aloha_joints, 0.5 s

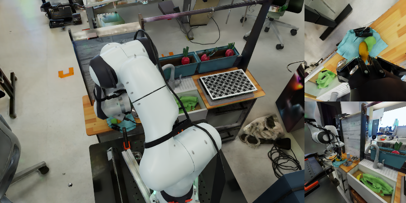R joints 22 55 -4 -116 11 177 44, 540 142 26, 11 -1 -99, 58 81 5, 22. Camera -274 148 1166, 60 -14 -79, -22 -98 0
[0.379, 0.959, -0.077, -2.027, 0.200, 3.093, 0.766, 0.26]

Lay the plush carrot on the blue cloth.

[0.379, 0.964, -0.072, -2.034, 0.235, 3.140, 0.770, 0.00]
